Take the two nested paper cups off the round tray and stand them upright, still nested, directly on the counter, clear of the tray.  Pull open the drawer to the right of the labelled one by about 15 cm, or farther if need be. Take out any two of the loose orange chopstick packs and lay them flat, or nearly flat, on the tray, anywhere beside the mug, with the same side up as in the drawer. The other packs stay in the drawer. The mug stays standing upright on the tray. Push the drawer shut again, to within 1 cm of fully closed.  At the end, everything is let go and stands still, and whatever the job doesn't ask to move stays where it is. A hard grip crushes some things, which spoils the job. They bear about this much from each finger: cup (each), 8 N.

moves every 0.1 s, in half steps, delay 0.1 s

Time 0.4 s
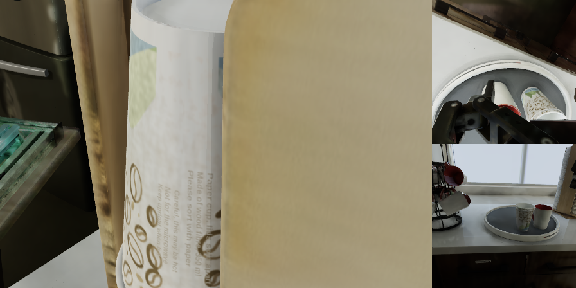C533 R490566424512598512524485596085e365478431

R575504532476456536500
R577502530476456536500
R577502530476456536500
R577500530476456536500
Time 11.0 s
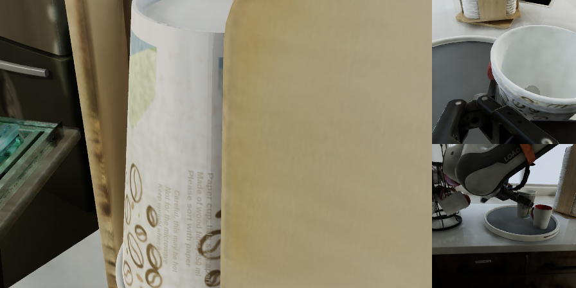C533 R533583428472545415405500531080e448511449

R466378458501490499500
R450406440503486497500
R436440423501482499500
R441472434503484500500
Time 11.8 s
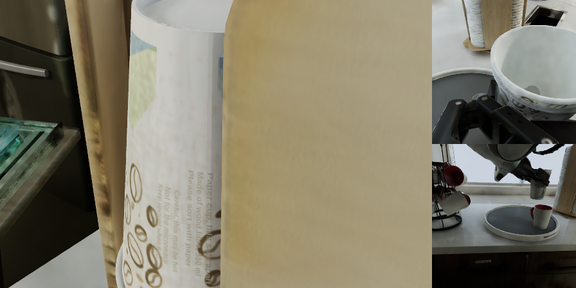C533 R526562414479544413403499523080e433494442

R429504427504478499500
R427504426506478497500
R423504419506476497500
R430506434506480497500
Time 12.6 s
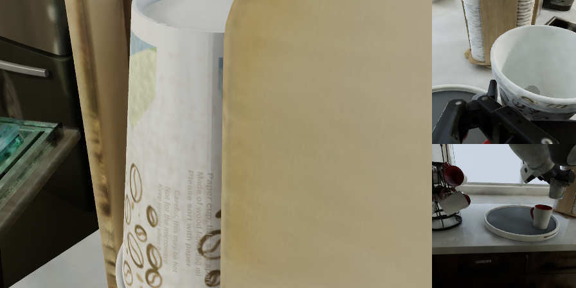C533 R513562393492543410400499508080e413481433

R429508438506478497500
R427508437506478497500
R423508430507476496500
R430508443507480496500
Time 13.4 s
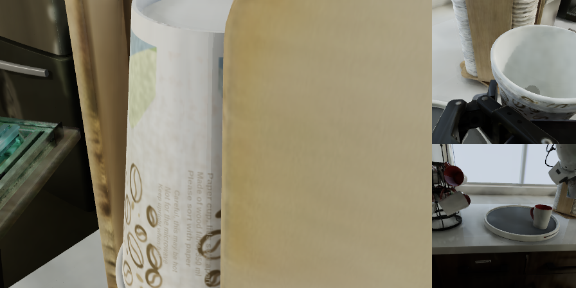C533 R499562372507543410400498492080e391476427

R436542460508484497500
R443560467506482497500
R446578467506482497500
R452570478507488496500
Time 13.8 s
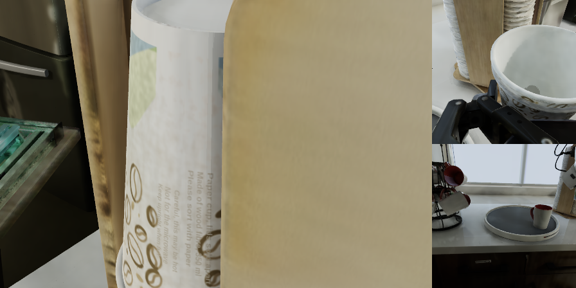C533 R493567363513543411401497485080e384476426

R459580491508492494500
R470586502508494491500
R476602504508496491500
R480592503508498491500
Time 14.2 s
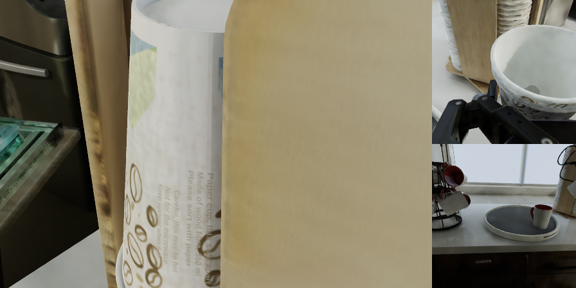C533 R489576360516543411402496480080e385476425

R482600502508500494500
R484606502508500494500
R484612504508500494500
R484596504508500494500
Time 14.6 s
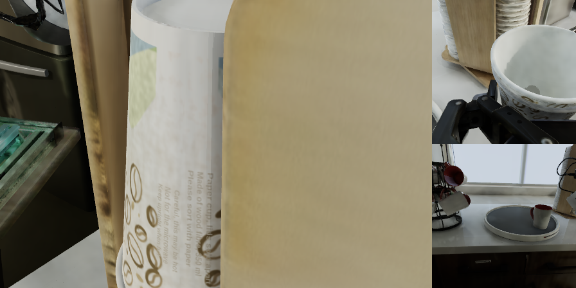C533 R488587359517543411402496479080e393476424

R484590504510500493500
R487580504510500493500
R487572504510502493500
R490556504510502493500
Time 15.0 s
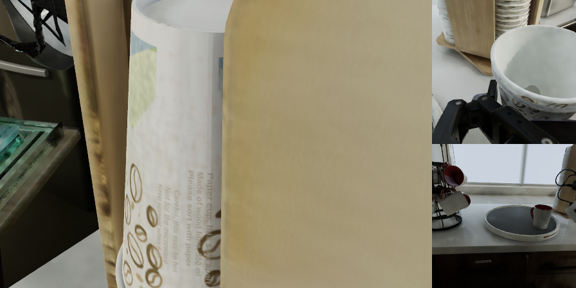C533 R488598359518542411402496478080e402478424

R492550506510502493500
R494546506510502493500
R492540506510502493500
R490540507510502493500
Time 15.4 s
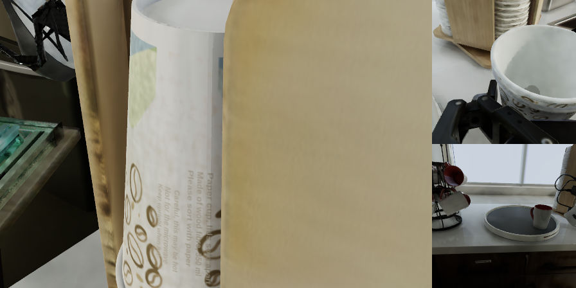C533 R487603358518542411402496478080e407479424

R489538509510502493500
R489536509511502494500
R487536510511502494500
R486536511511502494500
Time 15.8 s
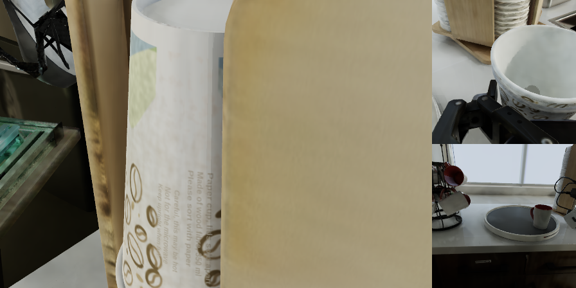C533 R487606358518542411402497478080e409480424

R485536510510502493500
R485532510510502493505
R487528510508502494505
R487522510508502494500
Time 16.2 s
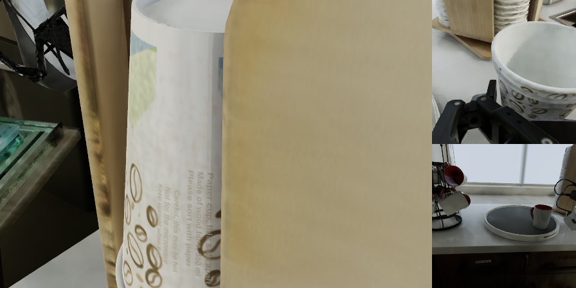C533 R487608358519543411403497478083e411480423

R487520510508502494500
R487518510510502493500
R487518510510502493500
R489516509508502494500
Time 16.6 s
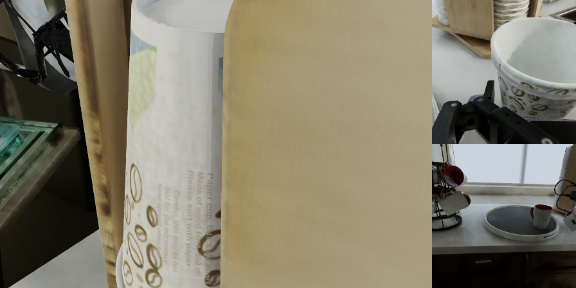C533 R487609359519543412402498478085e412481423

R487512507506502497500
R489506506
R492502506
R496498504
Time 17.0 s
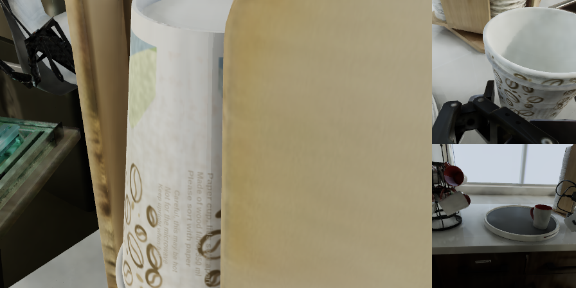C533 R486611359519545413402500479085e412481423

R499496501
R500494500
R500494500
R500494500
R500494500
R500494500
R500496500
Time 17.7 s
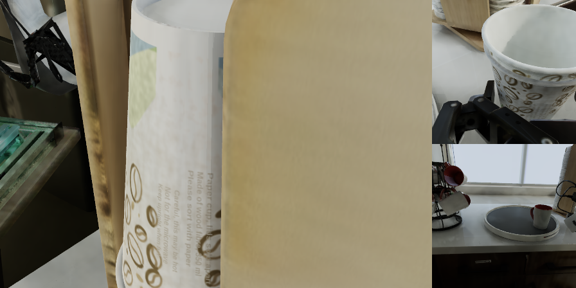C533 R486611360519546413402500479085e412481423

hold
hold
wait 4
R496498527
R493498555
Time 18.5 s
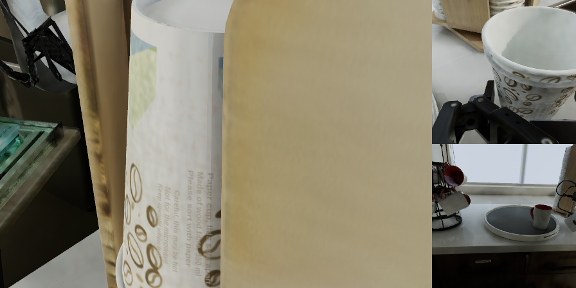C533 R485611360519546413402501479085e411480423

R487486579
R483470592
R480462581
R480462581501506496500
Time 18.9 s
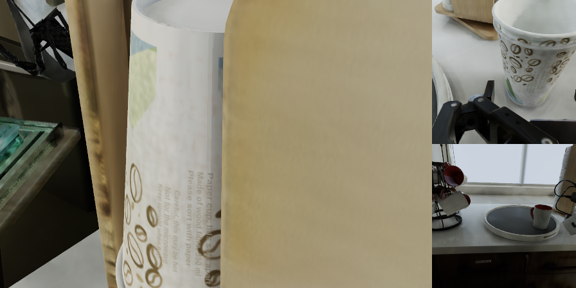C533 R485610371520547414402501478085e409479426

R478468582507510490500
R480474581510514487500
R480484586514518483500
R480496589517520477500
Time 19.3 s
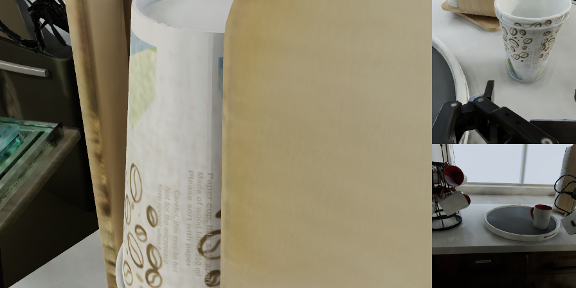C533 R483607383518550416402507482085e402477428

R482502578515520479500
R482508581517522477460
R484510585520524474460
R487510579518522476460
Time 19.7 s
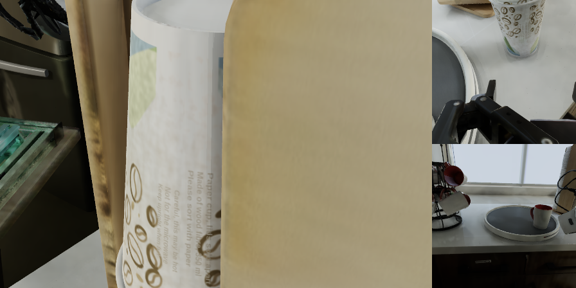C533 R481607395516556419402517492077e398477430

R490512585520522474460
R490514591522522474469
R491514584521520476479
R492522588524524473489
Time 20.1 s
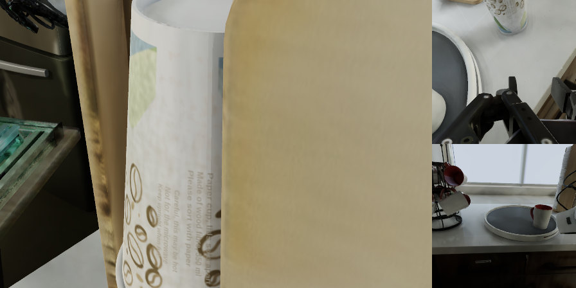C533 R479608407516562423404529504036e396476432

R494530589527526470500
R495528568521522476500
R495546559522522474500
R495566554525526474500
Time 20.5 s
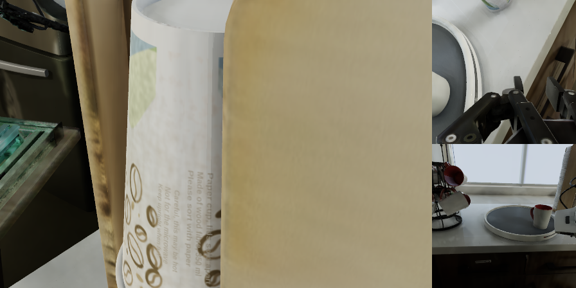C533 R478611418517568429410540517030e396476433

R493592541528528471500
R493608530527528473500
R496604516522524477500
R497604506521524481500
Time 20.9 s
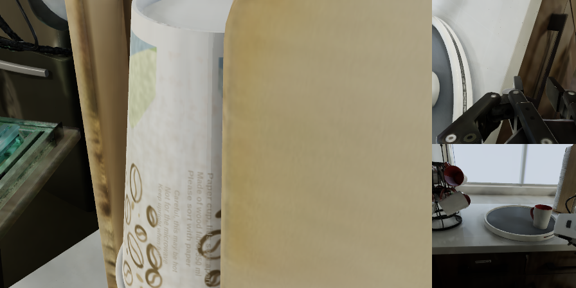C533 R478620424521574436419550532030e400477433

R501596501520522483500
R504588501517520486500
R506576500515516487500
R509562503511514491500
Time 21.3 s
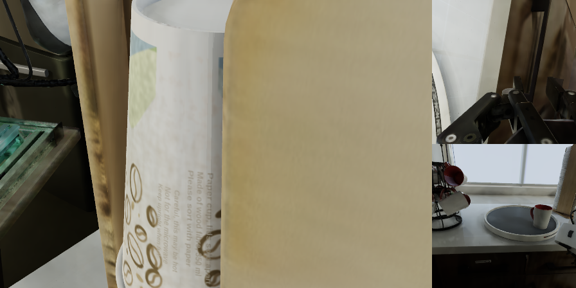C533 R476631424522578442427553543030e409480434

R511552503508512491500
R514546503507510493500
R514544503507510493500
R513544501506508494500
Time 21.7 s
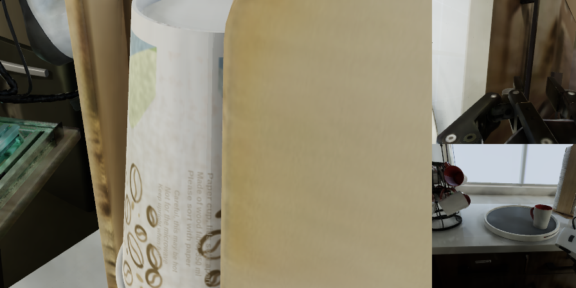C533 R476637424524580444431554548030e414481434

R513542498506508494500
R513542498507508496500
R513542498507508496500
R511534497506508497500
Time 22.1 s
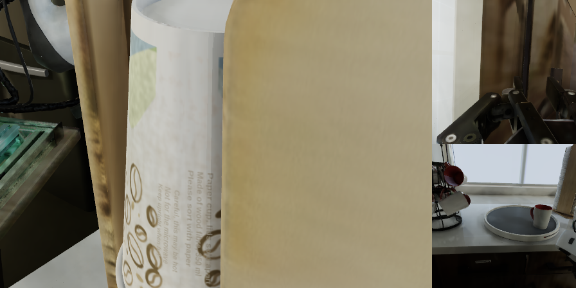C533 R476640425525580446434555551030e417483434

R510530498503506497500
R510524498
R511522500
R511520500
